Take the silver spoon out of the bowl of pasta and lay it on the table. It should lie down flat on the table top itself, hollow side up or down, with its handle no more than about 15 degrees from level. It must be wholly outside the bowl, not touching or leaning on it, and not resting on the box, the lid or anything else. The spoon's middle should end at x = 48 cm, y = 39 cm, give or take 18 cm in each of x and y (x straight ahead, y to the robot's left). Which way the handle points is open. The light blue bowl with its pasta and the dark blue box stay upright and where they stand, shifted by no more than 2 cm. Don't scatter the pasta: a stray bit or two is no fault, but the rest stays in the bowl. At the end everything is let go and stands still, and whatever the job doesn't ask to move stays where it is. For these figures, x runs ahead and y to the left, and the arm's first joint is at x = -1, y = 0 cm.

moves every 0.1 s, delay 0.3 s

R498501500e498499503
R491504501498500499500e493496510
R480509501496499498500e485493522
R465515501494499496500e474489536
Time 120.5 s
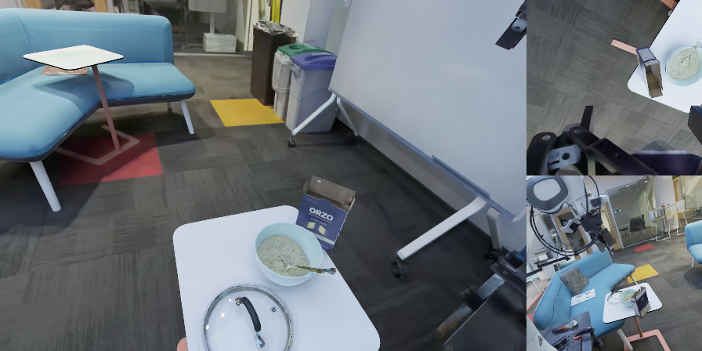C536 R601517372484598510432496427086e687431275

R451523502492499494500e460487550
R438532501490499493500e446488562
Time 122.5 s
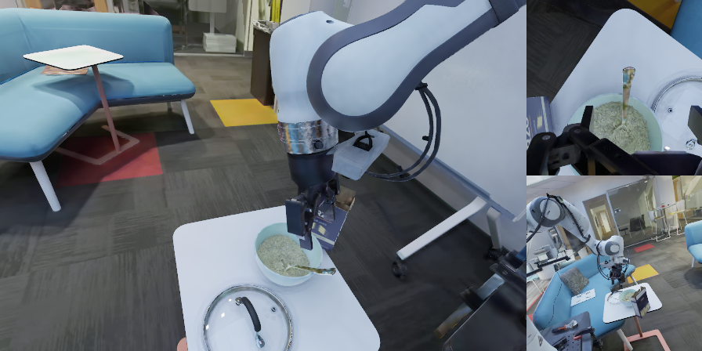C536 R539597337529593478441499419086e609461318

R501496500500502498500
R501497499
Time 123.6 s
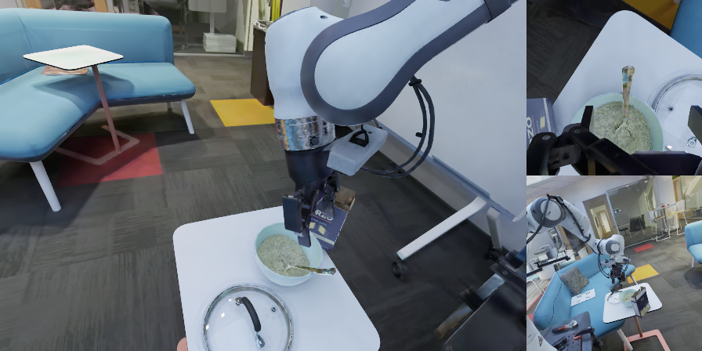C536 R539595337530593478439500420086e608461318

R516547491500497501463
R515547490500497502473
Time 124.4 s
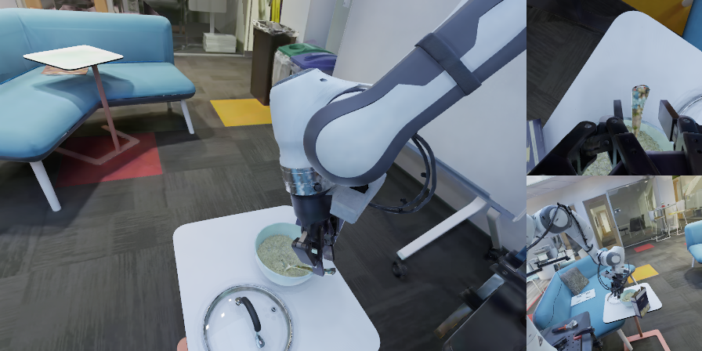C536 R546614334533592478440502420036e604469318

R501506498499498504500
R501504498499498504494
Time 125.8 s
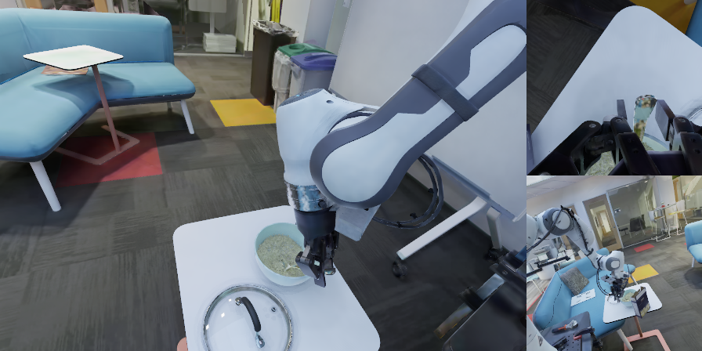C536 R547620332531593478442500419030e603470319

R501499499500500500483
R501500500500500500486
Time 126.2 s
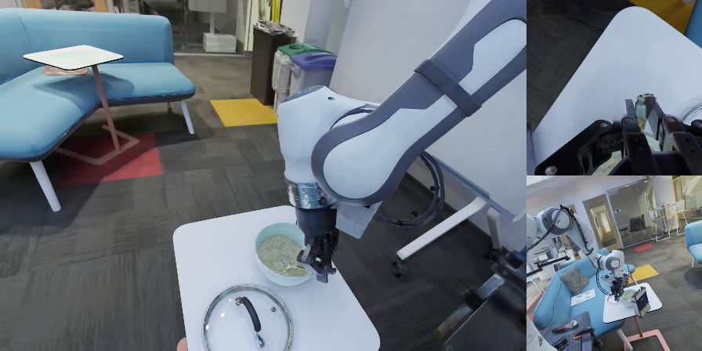C536 R547619332530593478442500419015e603470319

hold
hold
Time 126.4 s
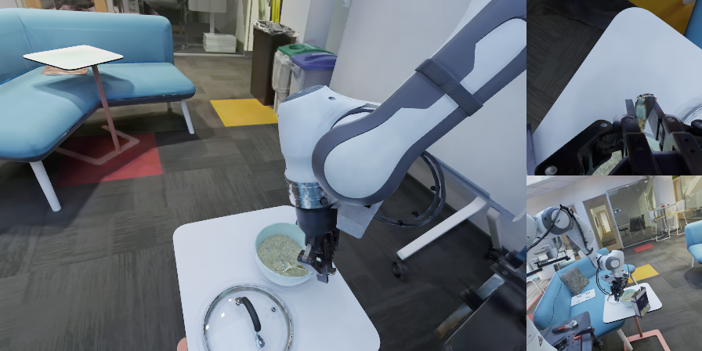C536 R547618332530593478442500419015e603469319

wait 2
R502497499
R504493497
R506485495
R508477494
R507465495
R505454497
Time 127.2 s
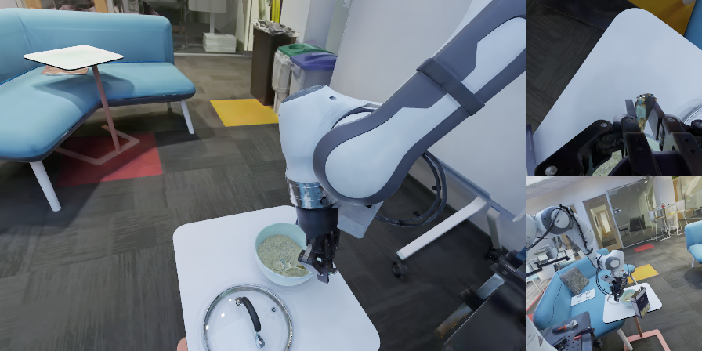C536 R547618332530593478442500419015e604469319

R505439498
R505427498
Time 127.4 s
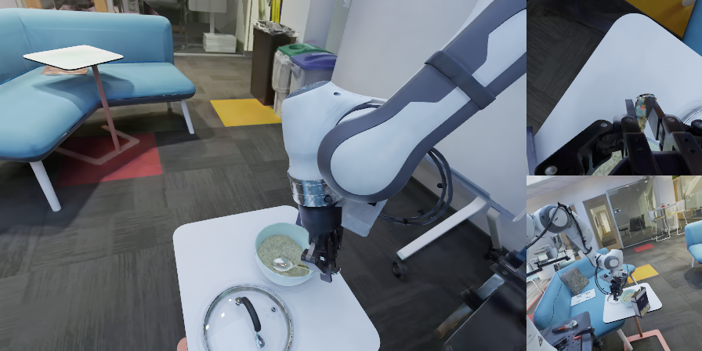C536 R548616331530593478442499419015e605467318

R506443498
R506463498
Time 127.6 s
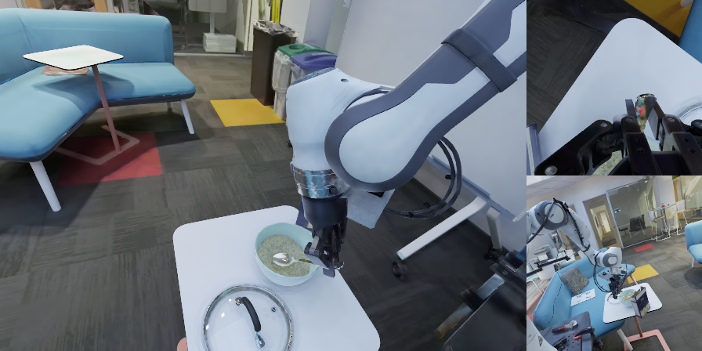C536 R548610331529593478442499418015e607462317

R507483498
R507496499500502497490
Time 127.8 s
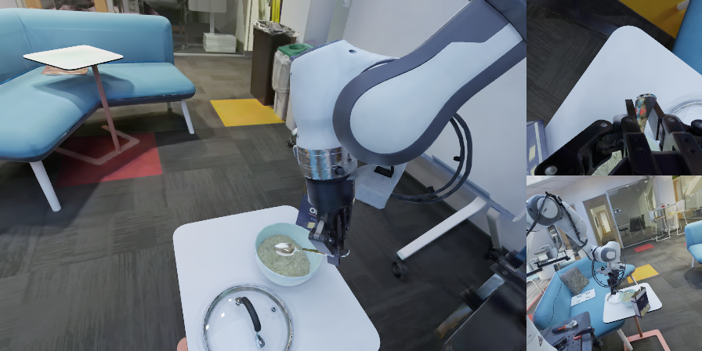C536 R548600331529593478443499418015e611457316

R505500499500502497490
R503500500500502497490
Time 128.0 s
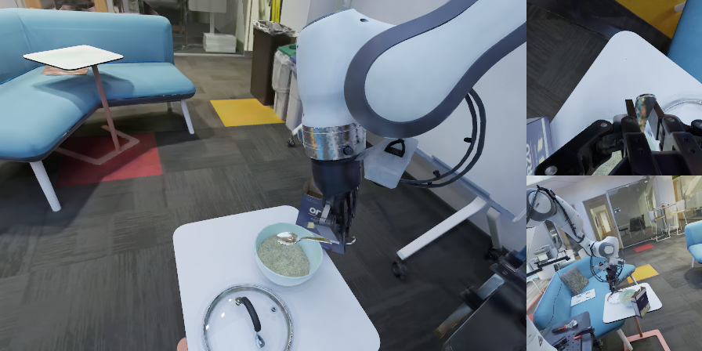C536 R548594331528593478443498418015e614453315

hold
R499499501
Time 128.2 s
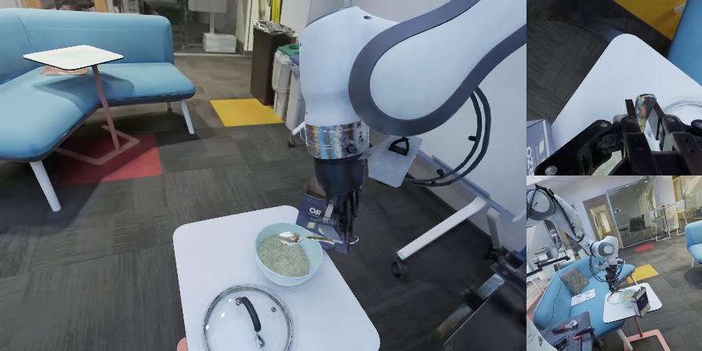C536 R549594330529593478443498418015e615453314

R497499502
R497499502
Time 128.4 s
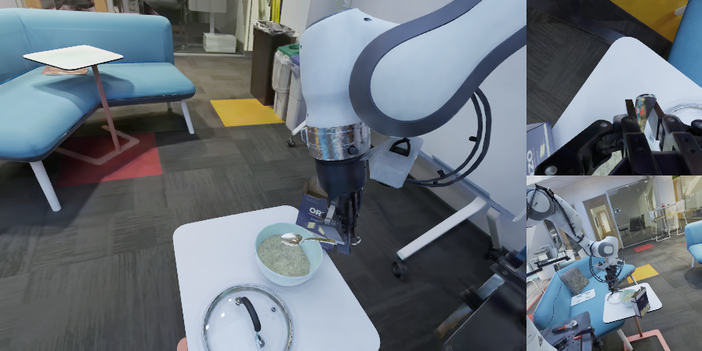C536 R550594330530593477442499418015e615453314

R497499502
R497501502
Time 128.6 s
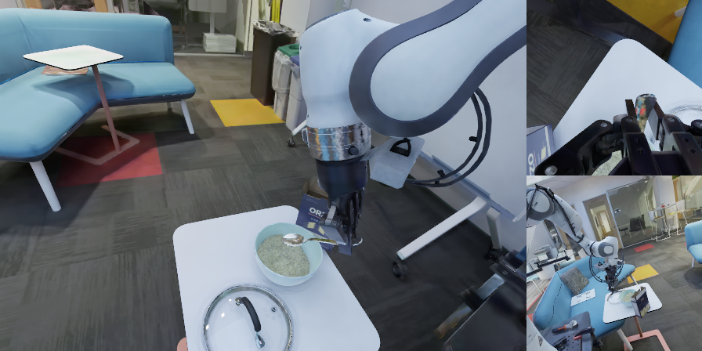C536 R550594330530592477442499419015e615453314

R498502502
R499502501
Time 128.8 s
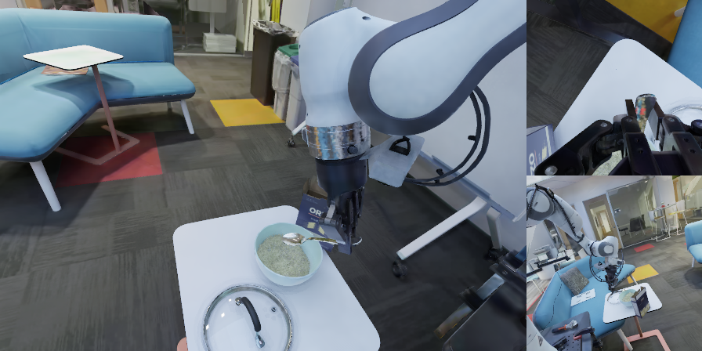C536 R550593330531592477441499419015e615453314

R500503501
R500502500
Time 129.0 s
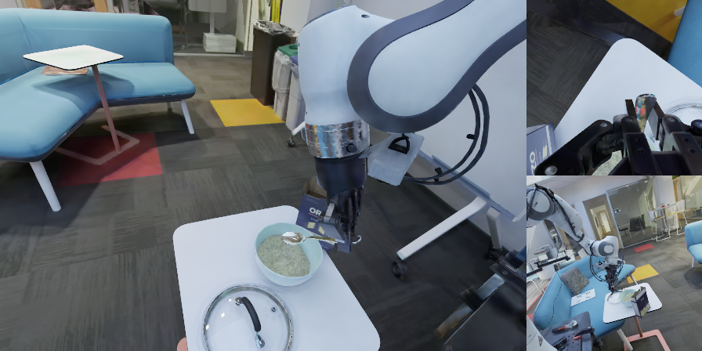C536 R550593330530592477441499419015e615453315

hold
hold
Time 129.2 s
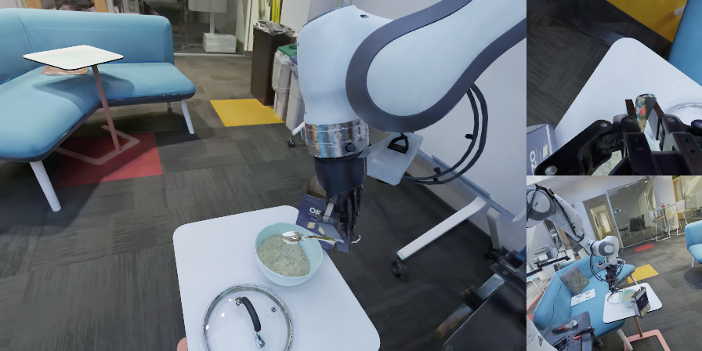C536 R549593330530592477441500419015e615453315

hold
hold
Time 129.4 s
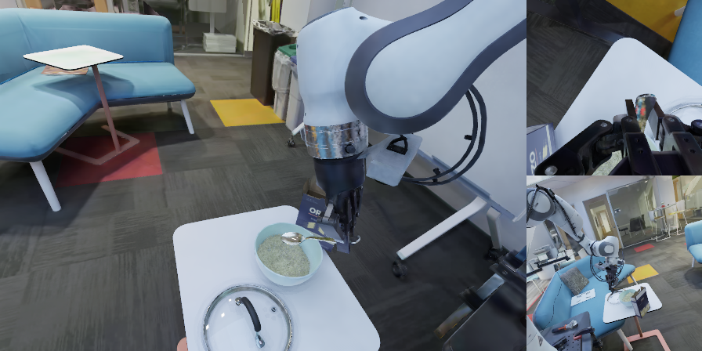C536 R549594330531592477441500419015e614453315

hold
hold
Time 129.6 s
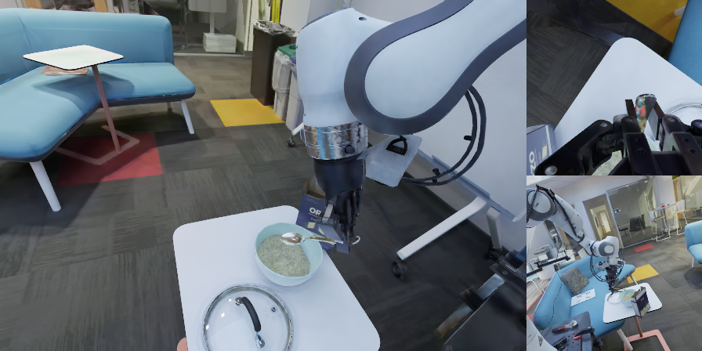C536 R549594330531592477441500419015e614453315

hold
R503500494505506502490
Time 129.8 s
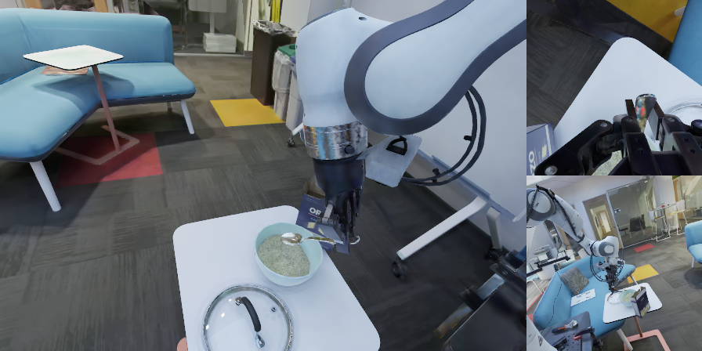C536 R549594330531592477441500419015e614453315

R505501488508512504490
R507502482512518506490
R511500478513520507490
R514498476514522508490
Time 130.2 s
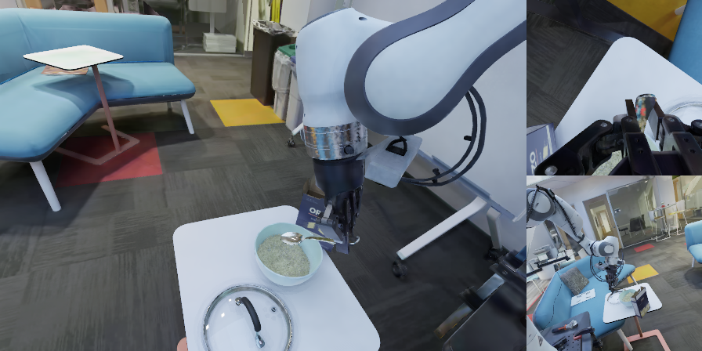C536 R549594330530593478439501421015e614453314

R516498477514522508490
R517499478513523509490
